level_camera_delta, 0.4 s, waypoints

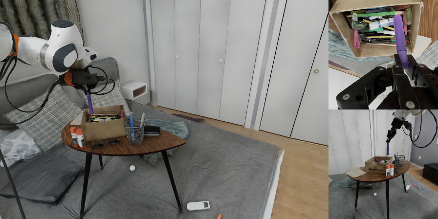R -368 295 886, -8 87 49, -99 0 -16, 16. Camera 567, -1 41 91, 100 2 0

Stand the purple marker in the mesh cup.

R676514471501510501484
